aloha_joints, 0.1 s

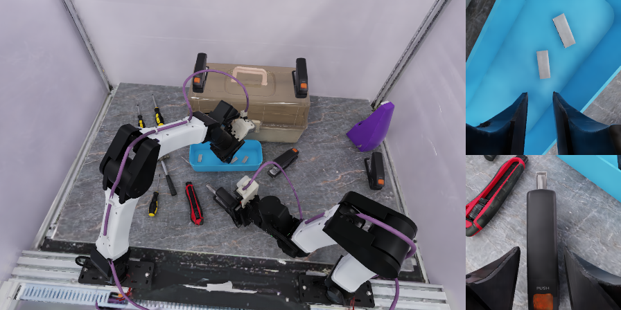R joints 55 94 18 57 3 1, 219 -4 56, 58 74 -33, 78 -62 -2, 47. L joints -33 123 93 -33 9 15, 399 27 47, 28 -37 -88, -77 -64 3, 24. Camera -127 -19 854, 55 3 -83, 7 -100 1
[-0.573, 2.146, 1.616, -0.575, 0.156, 0.265, 0.27, 0.952, 1.642, 0.306, 0.995, 0.057, 0.022, 0.53]

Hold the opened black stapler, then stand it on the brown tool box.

[-0.596, 2.167, 1.646, -0.525, 0.126, 0.237, 0.27, 0.942, 1.697, 0.279, 1.083, 0.043, 0.002, 0.53]
